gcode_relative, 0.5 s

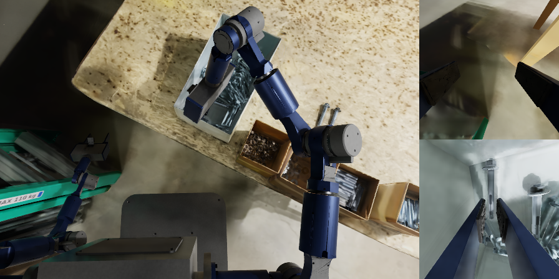R 500 -160 31, -14 18 -97, 80 -56 -22, 15. L 575 393 -522, 75 2 -66, 1 -100 -2, 86. Base. Camera 258 -179 735, 22 0 -97, -2 -100 0

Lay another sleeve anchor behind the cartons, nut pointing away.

T1 G91 G1 X-1.1 Y2.1 Z-9.1 A0.0 B0.0 C0.0 S14.9
